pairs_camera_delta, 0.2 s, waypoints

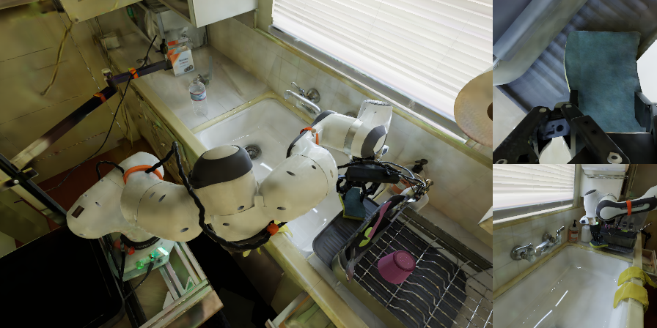R 363 123 871, 2 85 53, -99 -6 14, 55. Camera 1006, 0 -61 -79

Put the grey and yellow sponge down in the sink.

position x=-18 y=-37 z=-15 rotation rx=-0.3 ry=+0.1 rz=+0.5 grip=-40
